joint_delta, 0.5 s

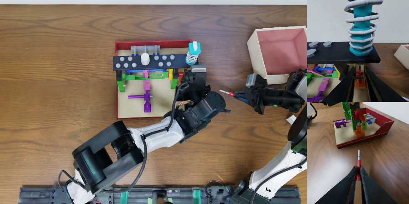R joints -27 117 68 -56 -57 -105, 334 -268 67, 27 81 -52, 94 -33 -3, 9. L joints -59 114 67 19 -58 -24, 377 -90 159, 97 4 -25, 4 -100 0, 22. Camera 24 27 900, 32 0 -95, 0 -100 0

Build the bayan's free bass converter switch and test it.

R570493705297502469491 L500500500500500500478
